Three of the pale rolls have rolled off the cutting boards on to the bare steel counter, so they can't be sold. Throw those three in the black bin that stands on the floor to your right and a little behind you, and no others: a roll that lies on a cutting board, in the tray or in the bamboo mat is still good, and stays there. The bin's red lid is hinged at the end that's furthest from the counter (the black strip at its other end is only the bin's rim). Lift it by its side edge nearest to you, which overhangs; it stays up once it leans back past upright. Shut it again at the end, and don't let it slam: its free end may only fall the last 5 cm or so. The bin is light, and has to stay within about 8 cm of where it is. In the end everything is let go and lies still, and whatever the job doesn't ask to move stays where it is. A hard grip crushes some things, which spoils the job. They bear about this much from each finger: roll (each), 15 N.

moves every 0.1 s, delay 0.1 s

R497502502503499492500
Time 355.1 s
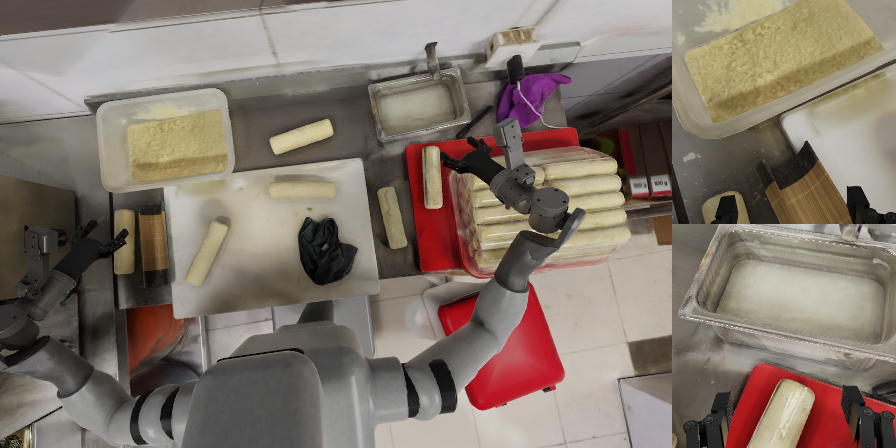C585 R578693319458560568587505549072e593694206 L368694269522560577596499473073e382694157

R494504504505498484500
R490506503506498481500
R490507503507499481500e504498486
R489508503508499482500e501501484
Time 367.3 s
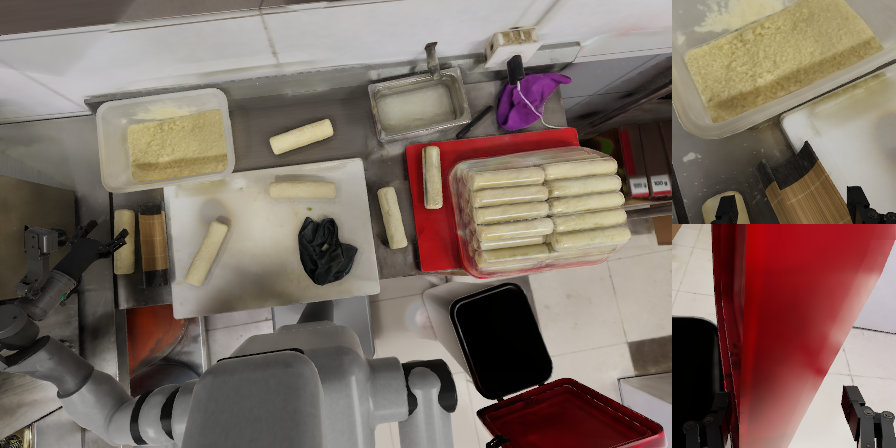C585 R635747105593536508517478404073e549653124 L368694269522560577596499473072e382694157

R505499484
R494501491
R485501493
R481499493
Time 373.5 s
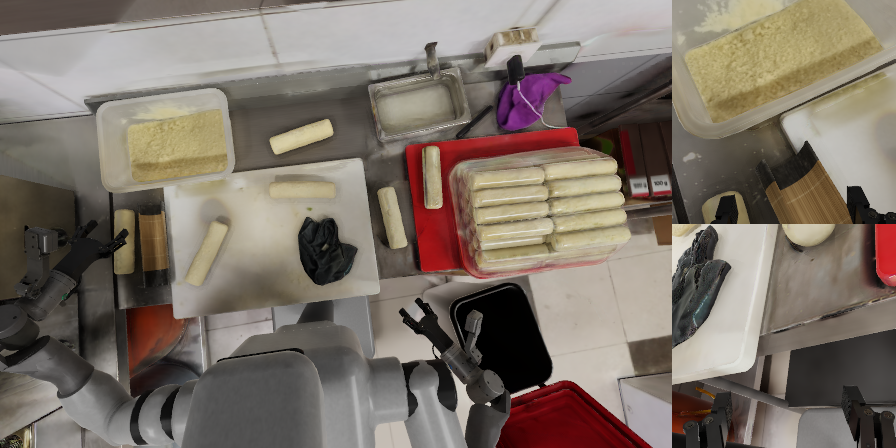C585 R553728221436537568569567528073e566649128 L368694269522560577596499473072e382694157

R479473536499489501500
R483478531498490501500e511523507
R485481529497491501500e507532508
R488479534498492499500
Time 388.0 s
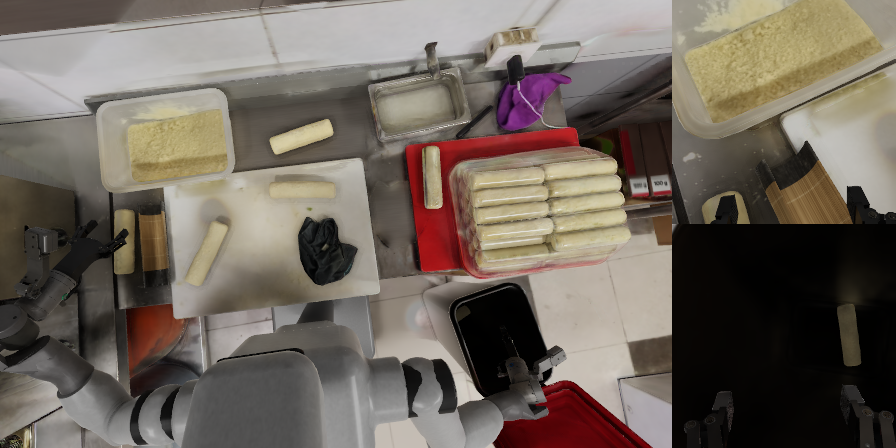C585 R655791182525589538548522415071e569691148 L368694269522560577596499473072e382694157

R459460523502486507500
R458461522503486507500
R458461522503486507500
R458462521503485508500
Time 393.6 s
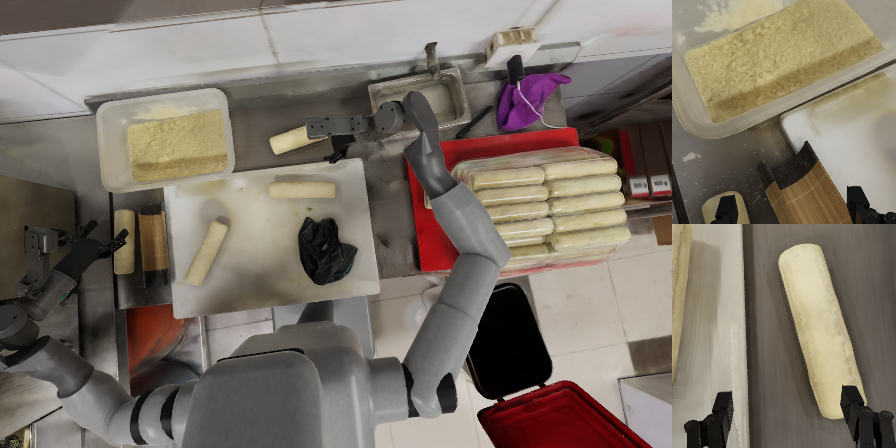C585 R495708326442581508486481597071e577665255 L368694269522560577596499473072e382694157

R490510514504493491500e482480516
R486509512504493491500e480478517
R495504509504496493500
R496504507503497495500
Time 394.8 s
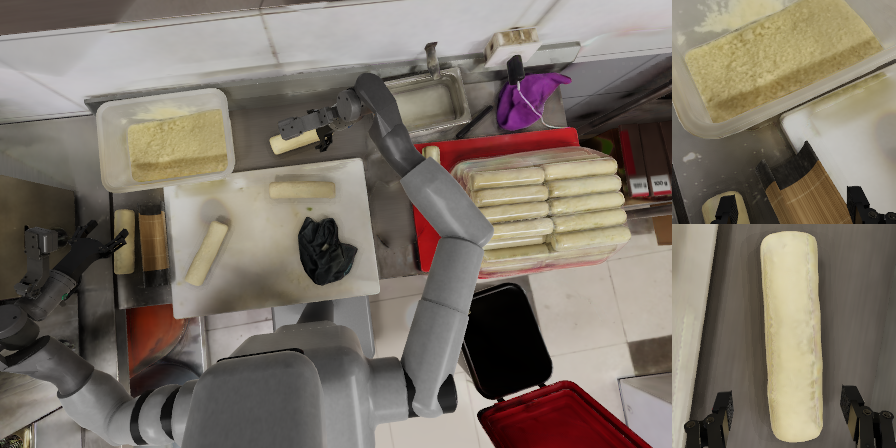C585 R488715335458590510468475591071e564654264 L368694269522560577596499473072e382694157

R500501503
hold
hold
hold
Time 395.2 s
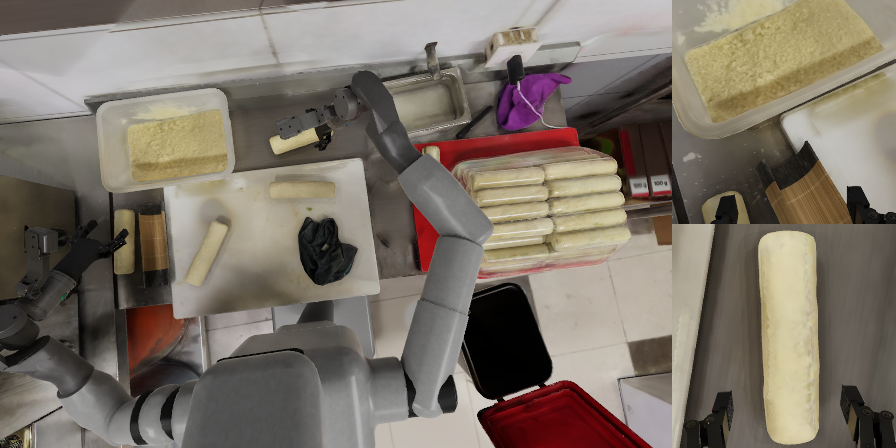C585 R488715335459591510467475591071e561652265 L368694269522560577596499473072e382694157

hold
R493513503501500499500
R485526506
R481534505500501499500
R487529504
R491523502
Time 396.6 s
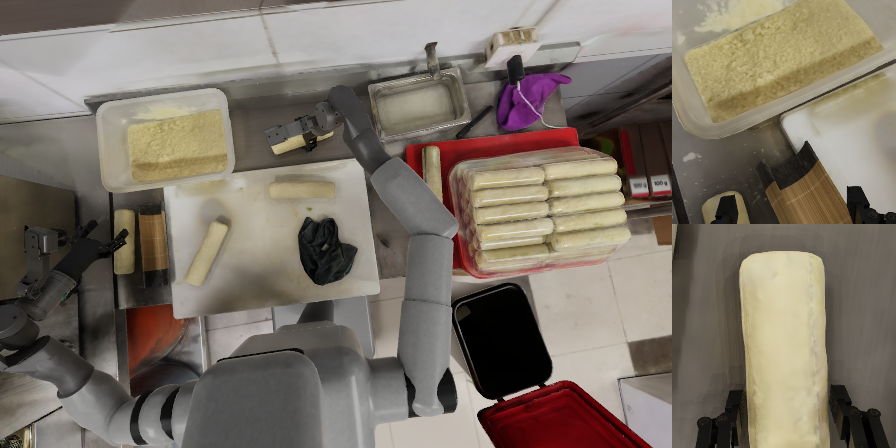C585 R478734339460591513468473591054e550659266 L368694269522560577596499473072e382694157

R500503499499500500492e498496501
R499502499500500500492e499495501
R502500501501500499492
R502500500500500499492
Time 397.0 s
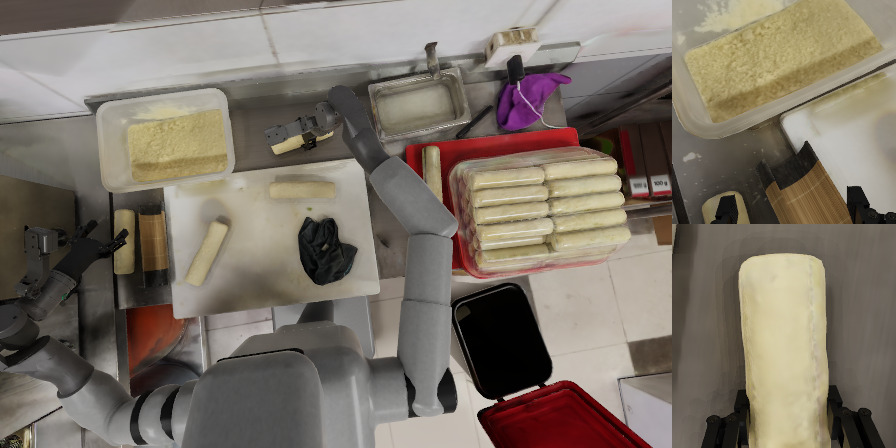C585 R478734339459591512468473591046e550658266 L368694269522560577596499473072e382694157

R502488500500500500495
R503476500500500500495
R507457494501500504506
R512446487501499508500
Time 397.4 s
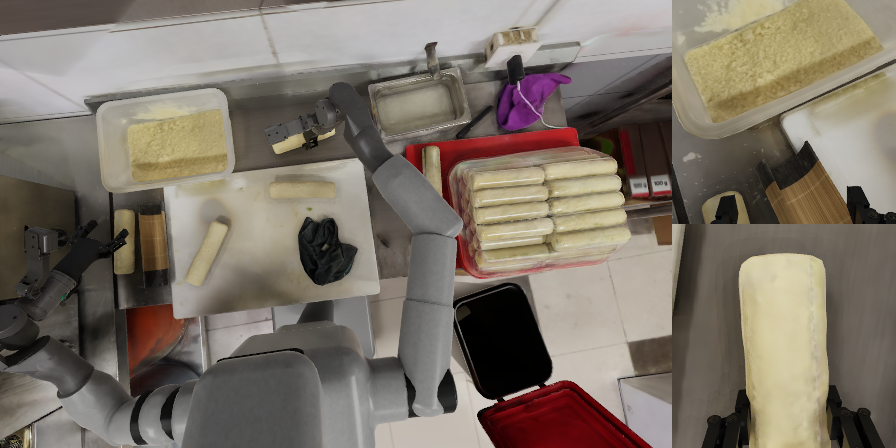C585 R479726337459590511468474591046e554656266 L368694269522560577596499473072e382694157

R510464491501499505500
R503486498
R497498498
hold
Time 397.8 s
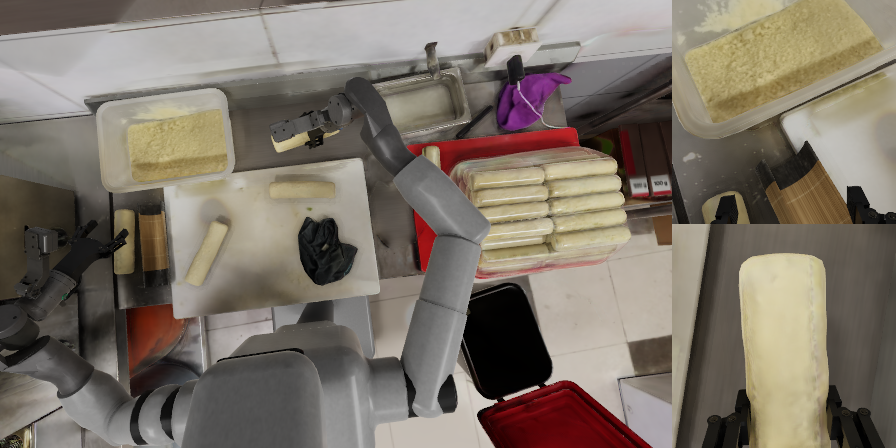C585 R482718335455588512469472591046e564652264 L368694269522560577596499473072e382694157

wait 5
R510483485500499507500
R520466469499497514500
R530464464500497516500
R528470462501496514500
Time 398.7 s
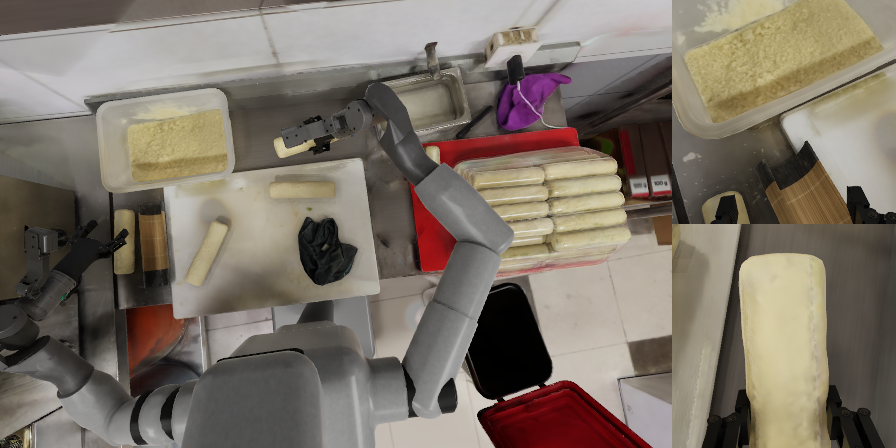C585 R488707326441580510471468590046e577652258 L368694269522560577596499473072e382694157

R525479463500496511500
R522485468500497509500
R519488471500497508500
R520490471500497507500
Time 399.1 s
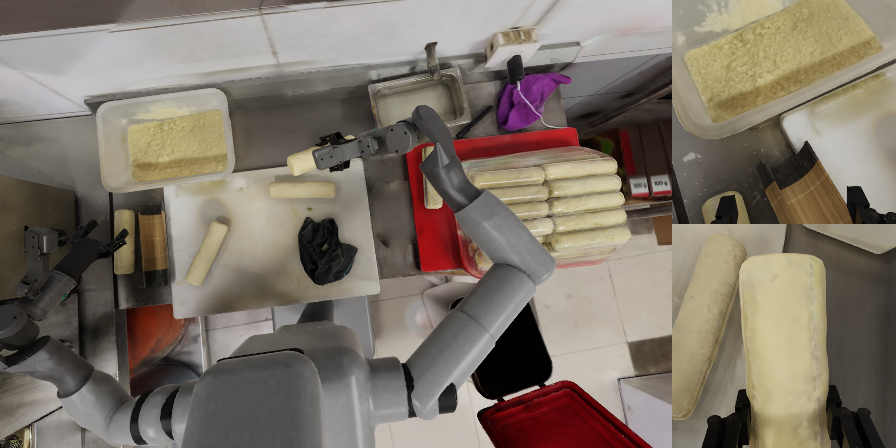C585 R497700312430571506471464588046e593652245 L368694269522560577596499473072e382694157

R521492470500497506500
R521493470500497506500
R521495470500497506500
R521497470500497505500
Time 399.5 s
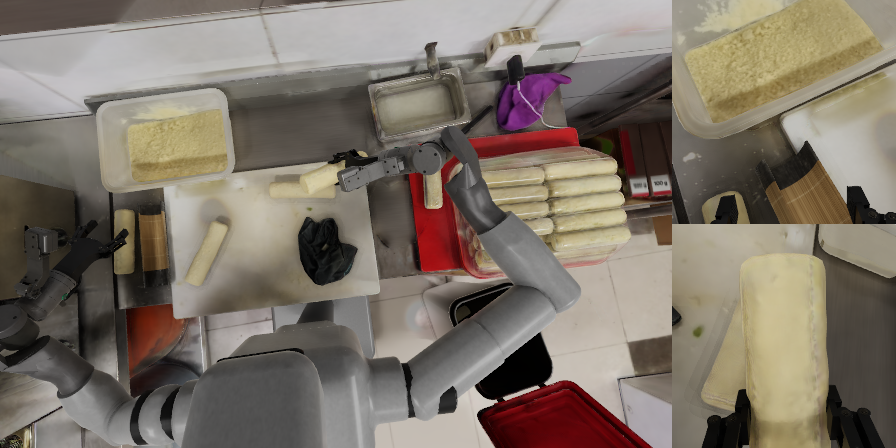C585 R505696300424564503470461587046e603651234 L368694269522560577596499473072e382694157

R522498469500497505500
R521498469500496505500
R522500469499497504500
R521501469499497503500
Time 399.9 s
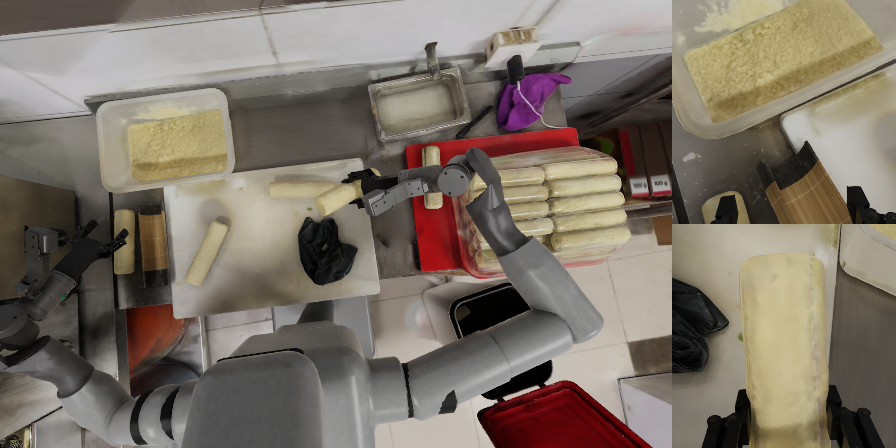C585 R513695288419559499468459585046e609649222 L368694269522560577596499473072e382694157

R521503468499496503500
R521504468499496503500
R521505468499497503500
R520506467499497502500
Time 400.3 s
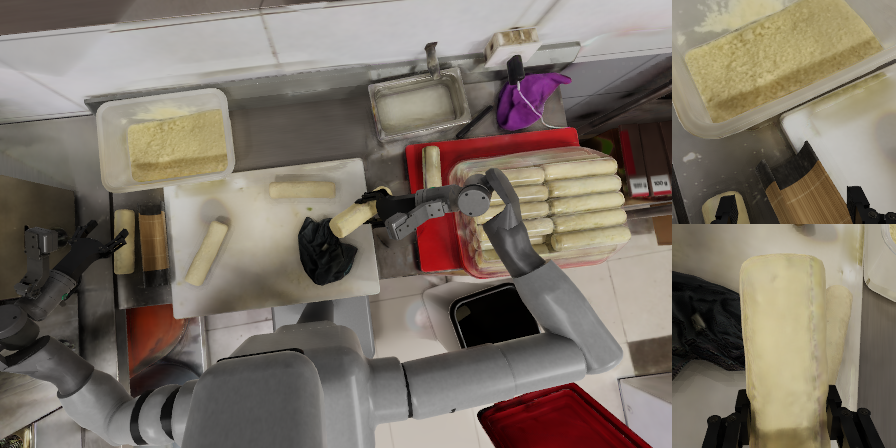C585 R521696275417555494465457584046e612645210 L368694269522560577596499473072e382694157

R519506467499497502500
R518506467498497502500
R518507467497497501500
R517508466497497501500
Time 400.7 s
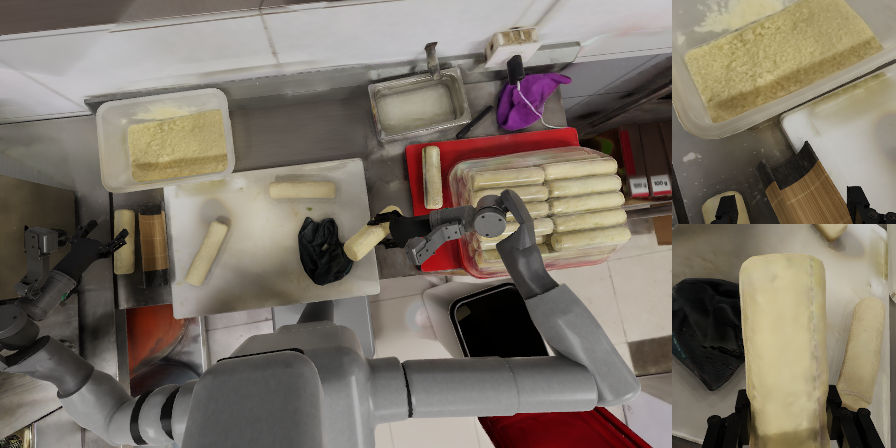C585 R529698262416553489462458583046e614640200 L368694269522560577596499473072e382694157

R516508466498498501500
R515509465497498500500e498480481
R514510465496498499500e497479484
R514510465495497499500
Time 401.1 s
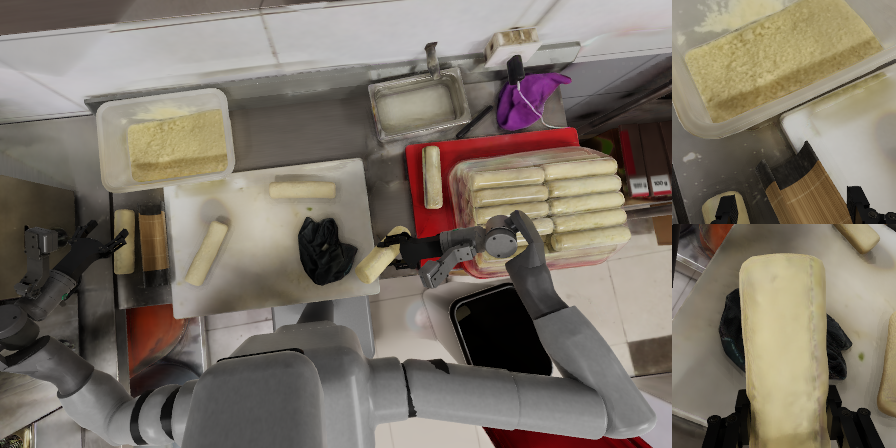C585 R534701249416552484460460583046e613634192 L368694269522560577596499473072e382694157

R512510465494498499500
R511510464494498498500
R511510463494498498500
R511510464494499498500
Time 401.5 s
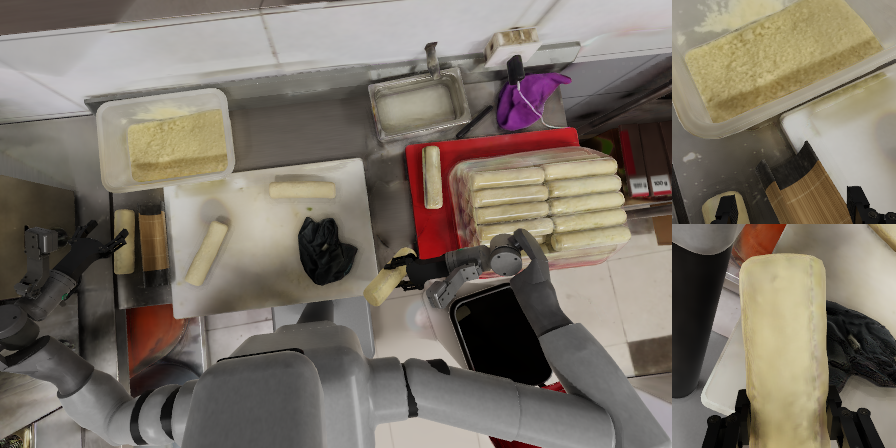C585 R539704235418552478456467584046e612628186 L368694269522560577596499473072e382694157

R510511464493499498500
R509511464493499498500e494482495
R510511463492499497500e494482497
R511511463491499496500
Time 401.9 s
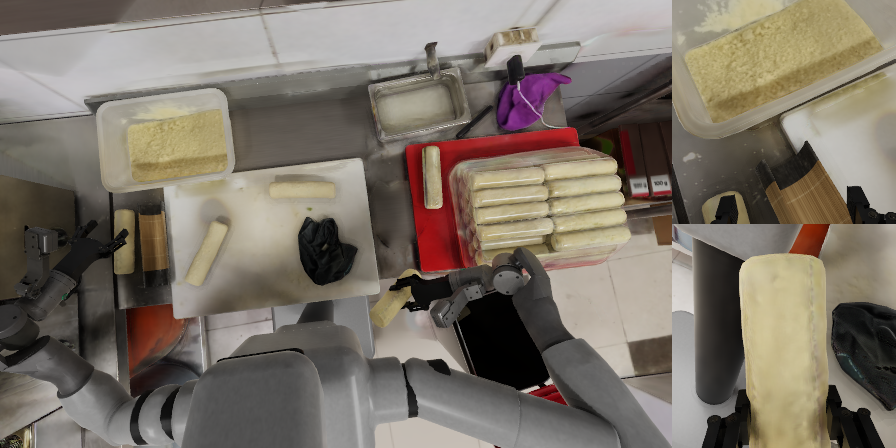C585 R543709222420553472454476586046e610623183 L368694269522560577596499473072e382694157

R511511464491500496500
R512513465491500496500
R513514466491501496500
R514514468491501496500
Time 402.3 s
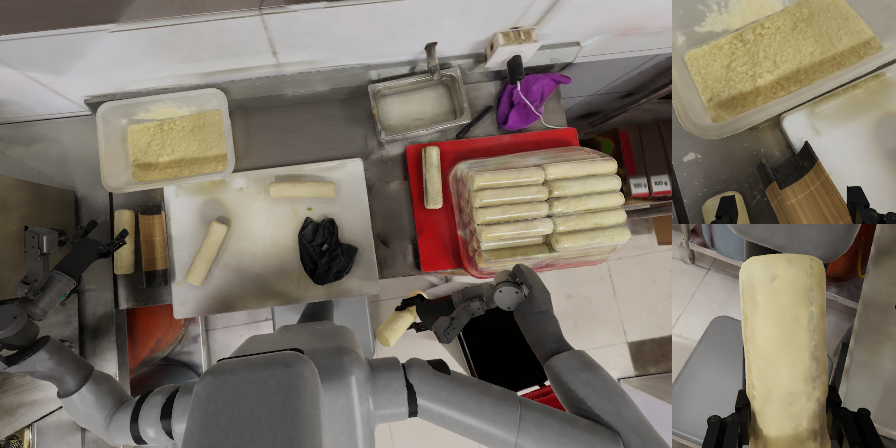C585 R548714208423554465453489588046e608619181 L368694269522560577596499473072e382694157

R518517471491502495500
R520519473492502495500
R521519474492502495500
R522520478492501495500
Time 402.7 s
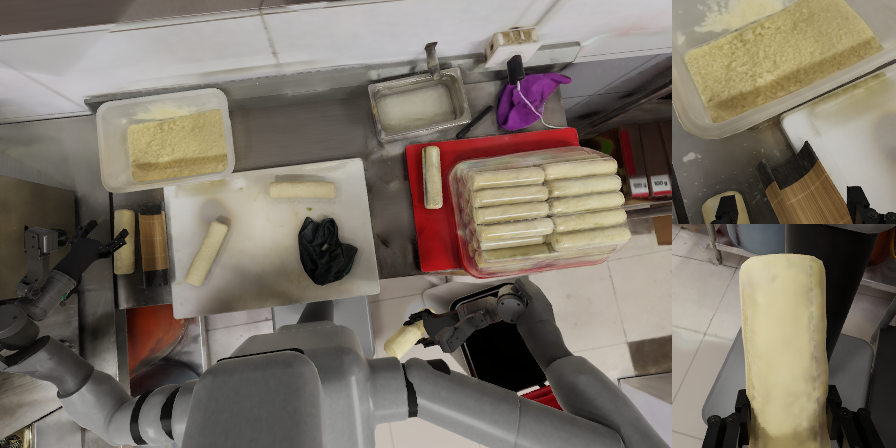C585 R556721198427556461455502589046e608619182 L368694269522560577596499473072e382694157

R524522481493501494500
R525523482494502494500
R526523483494502494500
R526523485494501494500e505508515
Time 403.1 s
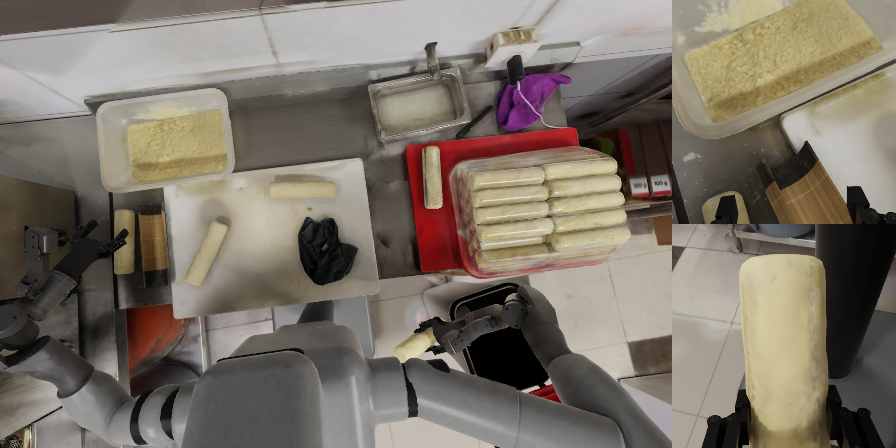C585 R566731191431559458458513590046e610622185 L368694269522560577596499473072e382694157

R526523486495500494500e505509516
R528523485495500494500
R529523486495500493500
R529522487495499493500
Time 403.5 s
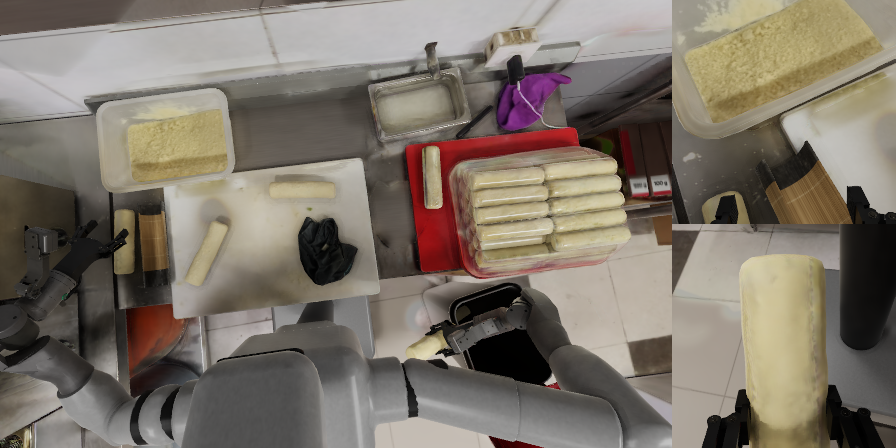C585 R576740187436562455460522589046e611626190 L368694269522560577596499473072e382694157

R529522489496499493500
R530522489496499493500
R530522489496499493500
R531521490497498493500
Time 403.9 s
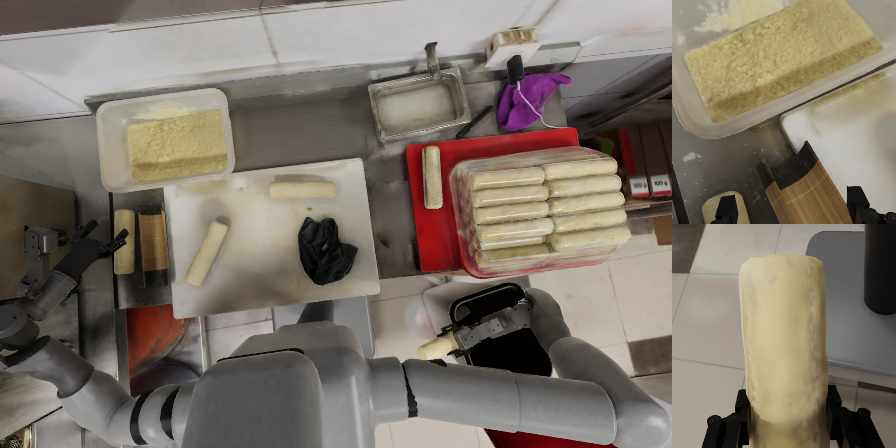C585 R588749184442566452461530587046e613631194 L368694269522560577596499473072e382694157

R532521490497498492500
R532521491497498492500
R532520491497497492500
R532520491497497492500
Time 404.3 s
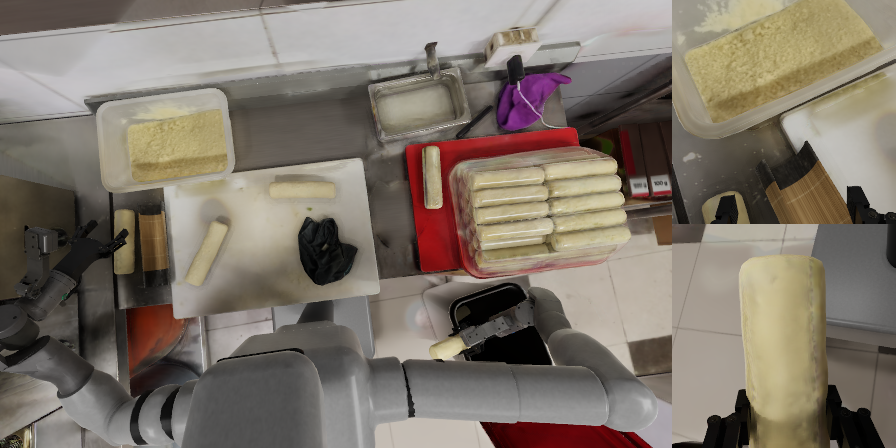C585 R600758182451571448462536585046e614637199 L368694269522560577596499473072e382694157

R532520492498497492500
R533519492498496492500
R533519492498496492500
R533519493498496491500
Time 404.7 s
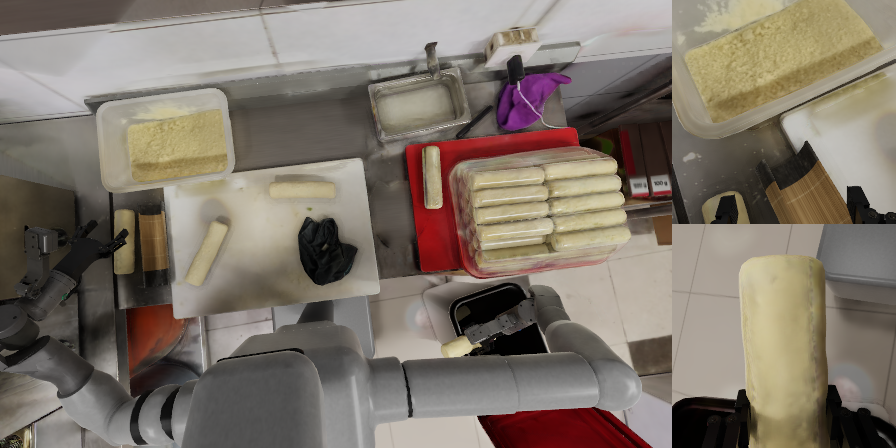C585 R613767181462575446462541583046e614643203 L368694269522560577596499473072e382694157

R533519493498496491500
R534518493498495491500
R534518493498495491500
R534518494499495491500
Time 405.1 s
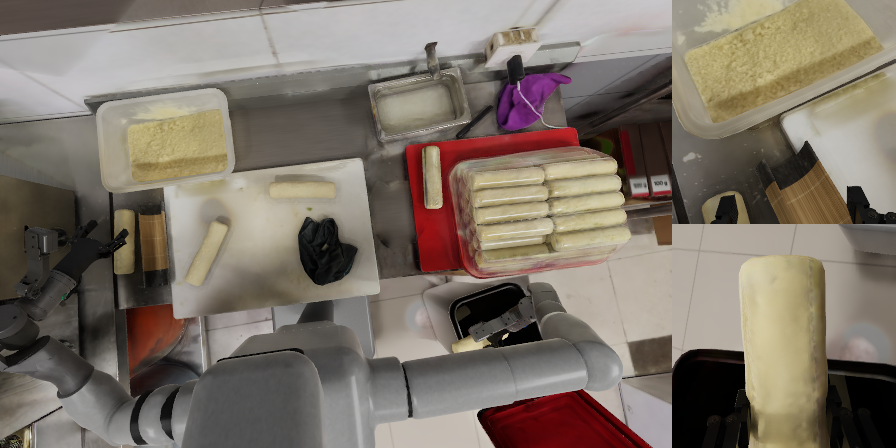C585 R625775181475578443463546581045e613650208 L368694269522560577596499473072e382694157

R534518494499495491500
R534517493499495491500
R535518493499495491500
R535517493499495491500
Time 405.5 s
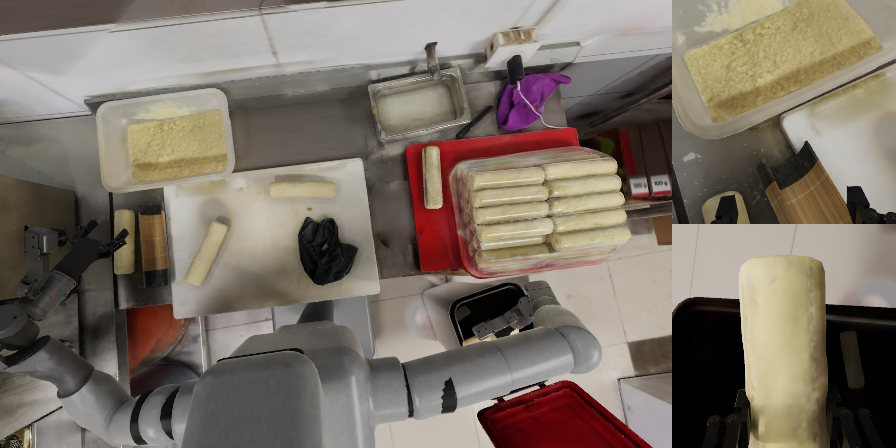C585 R638783181488581443464550579045e611658211 L368694269522560577596499473072e382694157

R532515493499495491500e495521499
R522509493499497494500e497513496
R517507493500498495527
R518507494500498495527
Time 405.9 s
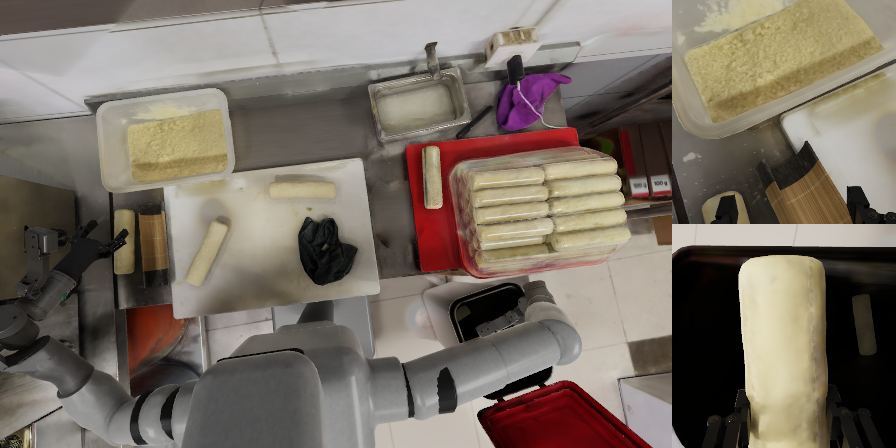C585 R647788180498583444465552578053e609665212 L368694269522560577596499473072e382694157

R517506495499498496519
R514505495499498497500
R511504495500498497500
R509503495499498497500
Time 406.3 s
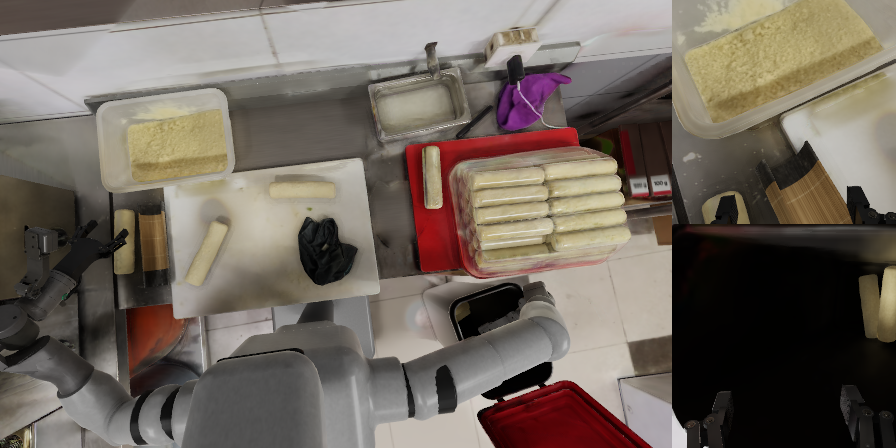C585 R652791180503583445466553577071e608670212 L368694269522560577596499473072e382694157

R508502496
R507502496
R507502496500499498500
R507502496
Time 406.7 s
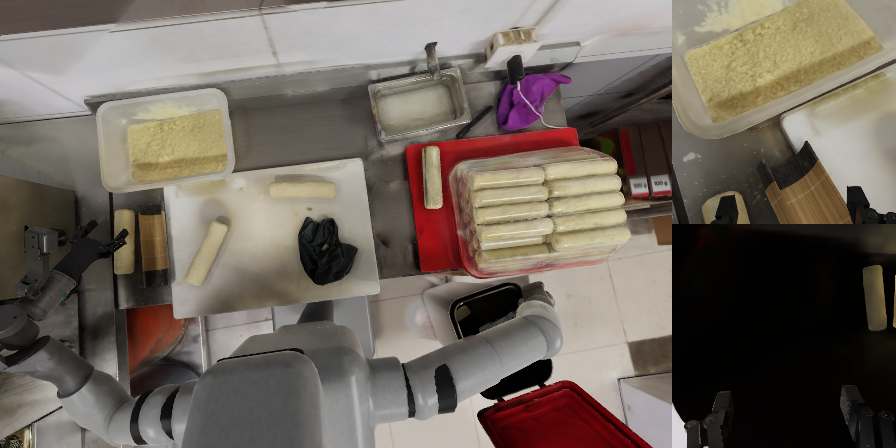C585 R655793179506583445466554577071e607672212 L368694269522560577596499473072e382694157

R505501496
R504500496
R502499496
R501498496
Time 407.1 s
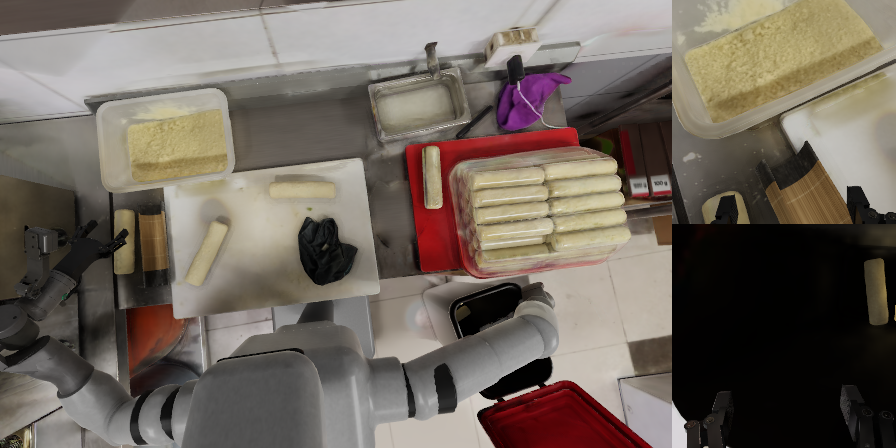C585 R656793179507583445466554577071e606673211 L368694269522560577596499473072e382694157

R501498496
R502498497
R502499498
R502499498
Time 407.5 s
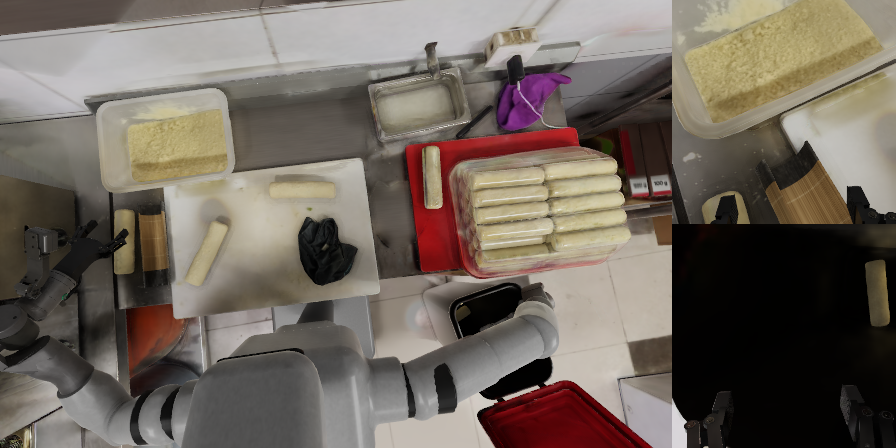C585 R656793179507583444466554577071e606673211 L368694269522560577596499473072e382694157

hold
hold
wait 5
L497504497
L494508493499499499500
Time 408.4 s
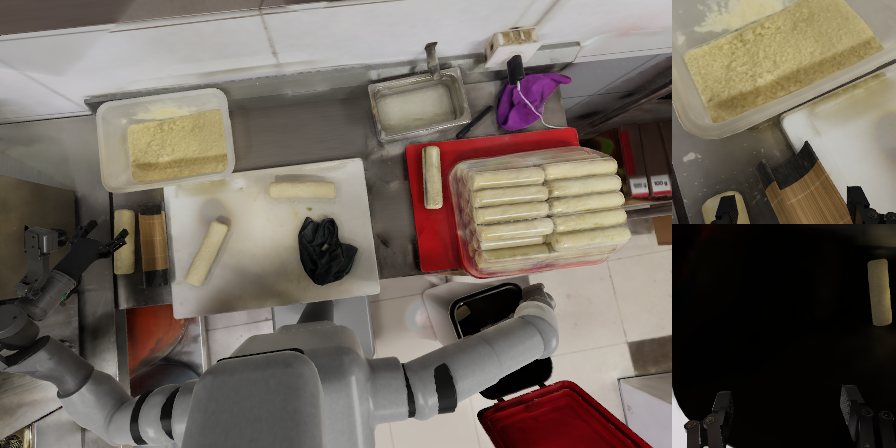C585 R656793178507583444466555577071e606673211 L368694269522560577596499473072e382694156

L492511491498498498500
L492511491498498499500e498488483
L492511491498498499500e497485481
L490513489497498500500
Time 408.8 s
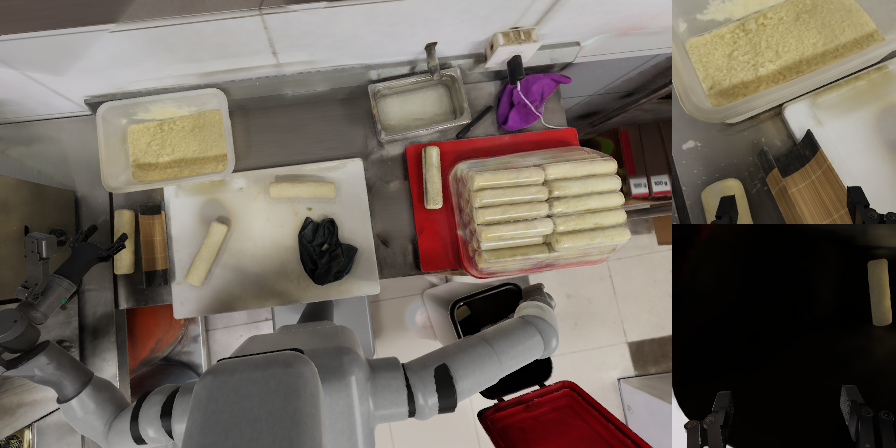C585 R656793178507583444466555577071e606673211 L365698265522561576597496475072e383692152

L491511490497498499500
L493508493
L493508492498498499500e498488488
L493509491497497498500e497485486
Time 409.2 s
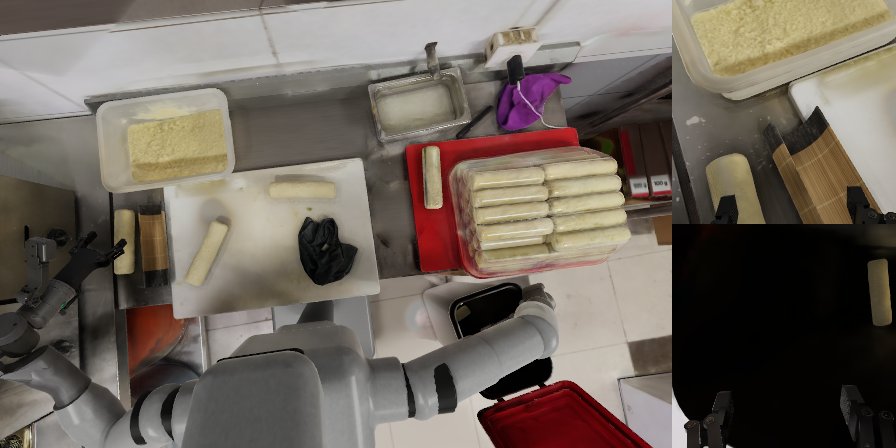C585 R656793178507583444466555577071e606673211 L363701262521562575597494477072e383689148

L491512489495496499500
L492511489495496499500
L492510490496496498500
L491511490496496498500
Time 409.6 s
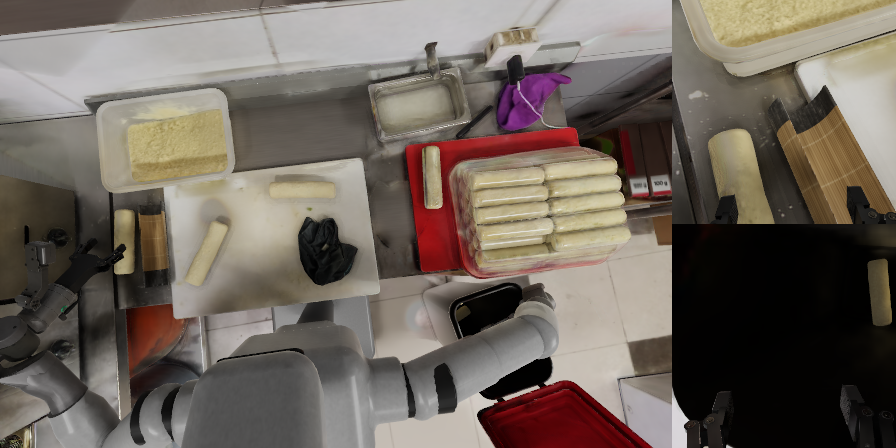C585 R656793178507583444466555577071e606673211 L360706258519566572598491483072e382686144

L491511490496496498500e498489491
L494507492497497499500e497488492
L494508492496497499500
L494508492495496498500
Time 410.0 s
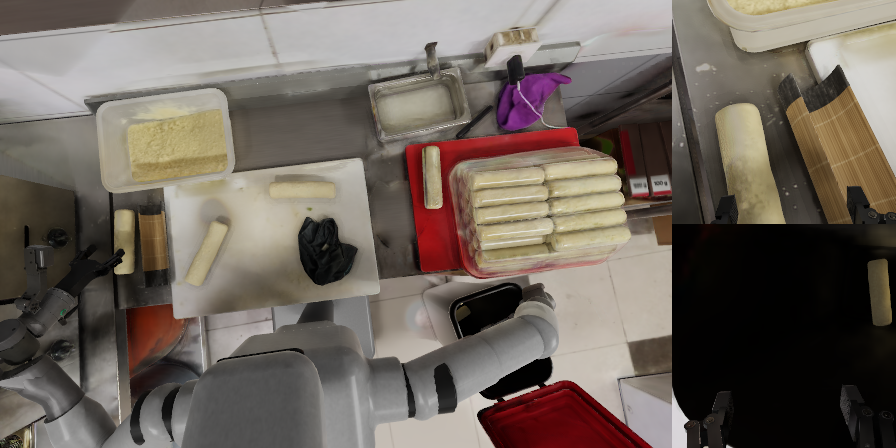C585 R656793178507583444466555577071e606673211 L358709255517569570598488488072e382683142

L493508492495496499500
L494506493496497499500
L495506494497497499500
L495505494497497499500e498491495
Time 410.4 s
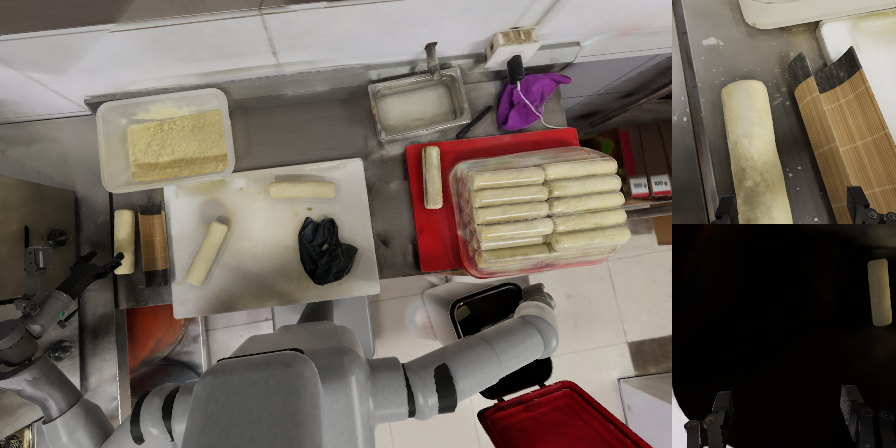C585 R656793178507583444466555577071e606673211 L356712252516573567599485493072e382682141

L495505494497497499500e497489494
L495505494497497500500
L497505495497497499500
L498504496497498499500
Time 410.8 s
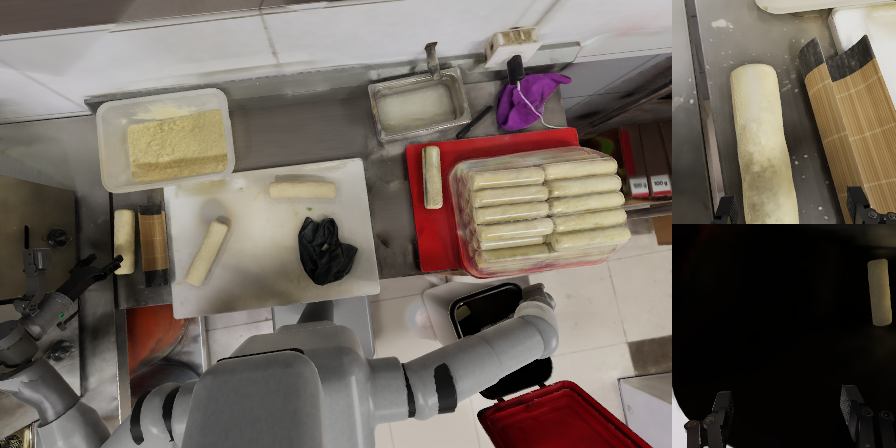C585 R656793178507583444466555577071e606673211 L354714250514575564599484498072e381679140

L497503497498498499500e496491497
L497503497498498499500e496489496
L496504495497498500500
L497503496
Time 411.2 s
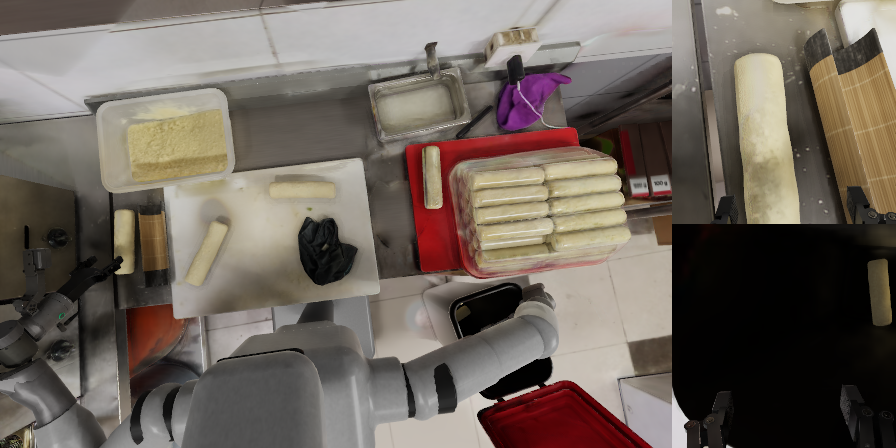C585 R656793178507583444466555577071e606673211 L353715249513577562598482501072e380677140

L497502497498499500500
L497503497498498499500
L497503497498498499500e496489497
L498503497498498500500e496487496
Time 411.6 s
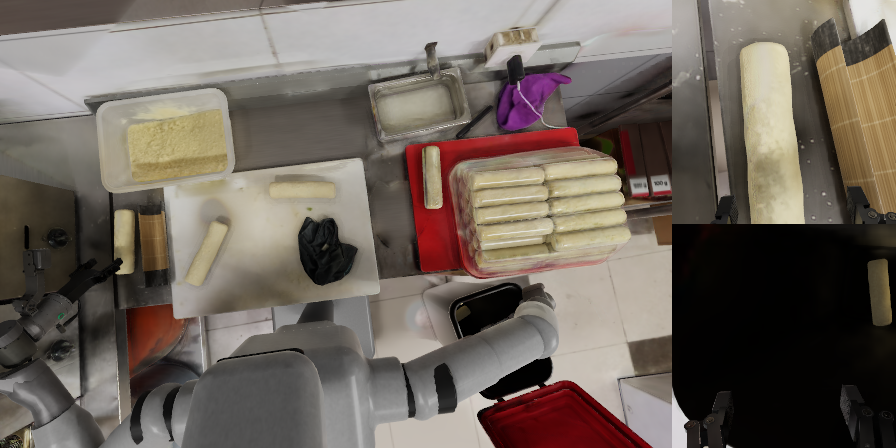C585 R656793178507583444466555577071e606673211 L353716248513578561598481503072e380676139

L496504495497498501500
L498503496497498499500
L498502497
L498501499e496488497
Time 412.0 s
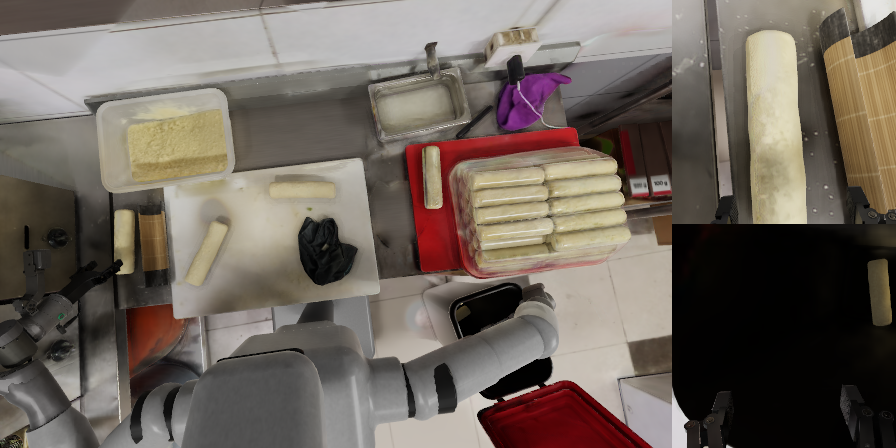C585 R656793178507583444466555577071e606673211 L352717246512580559598481506072e379673138

Le497489497
L498501498
hold
hold
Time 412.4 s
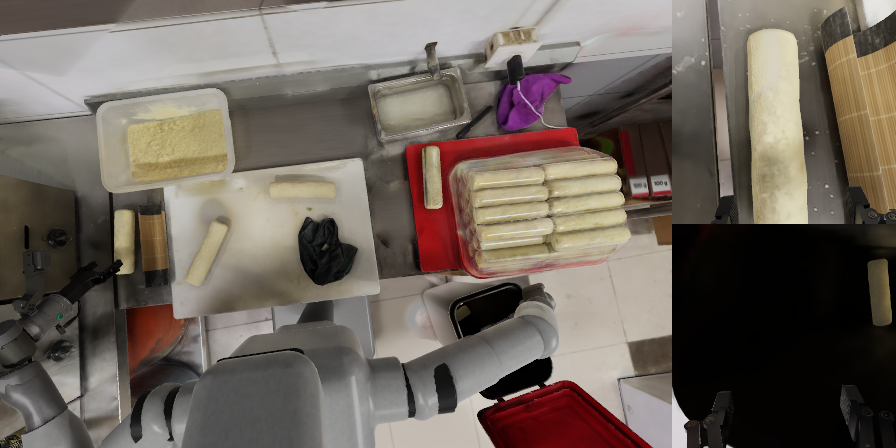C585 R656793178507583444466555577071e606673211 L352717246512580558598481506072e378671138

hold
hold
hold
hold
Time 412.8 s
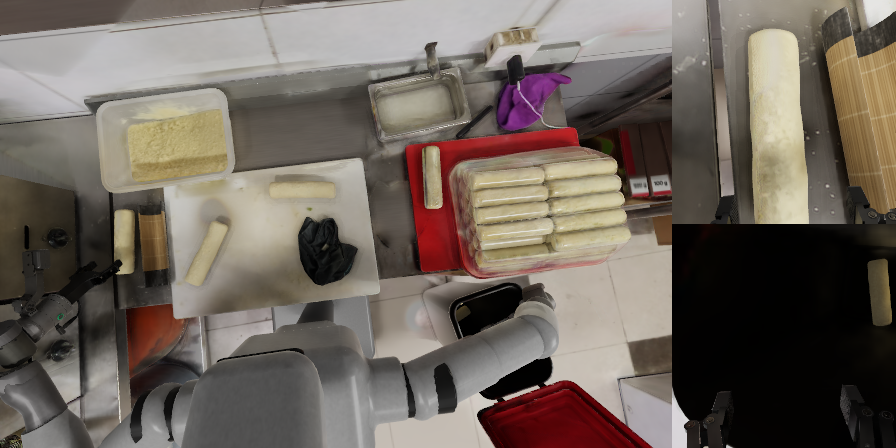C585 R656793178507583444466555577071e606673211 L352717246512580559598481506072e378671138

L499506503
L499511506
L501513508
L501512509499501500500e492491505
L500512509e491487505
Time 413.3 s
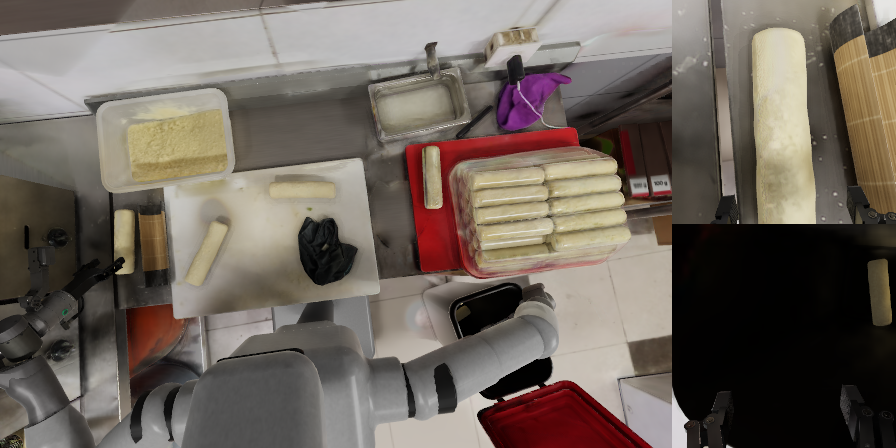C585 R656793178507583444466555577071e606673211 L351721250512580559598481506072e377671140

L499515506
L500515506
L501511506
L502510506e494492504
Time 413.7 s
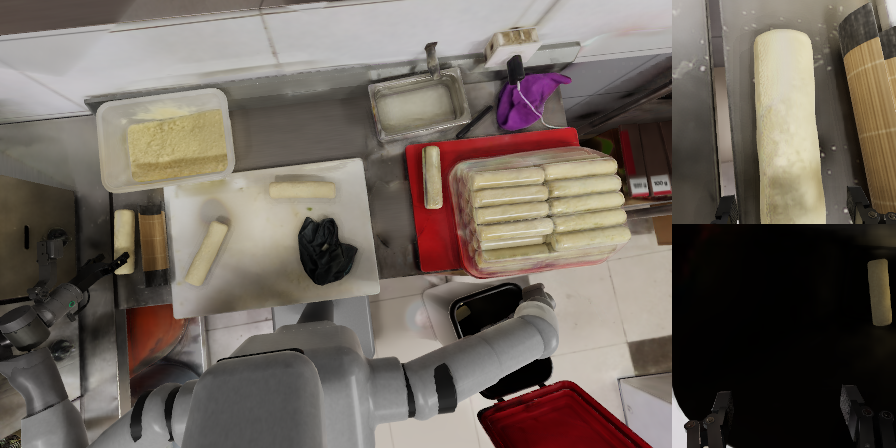C585 R656793178507583444466555577071e606673211 L351726252512581558598481506072e374668142

L502511508e493491505
L502514506
L502509504
L502507505500501500495
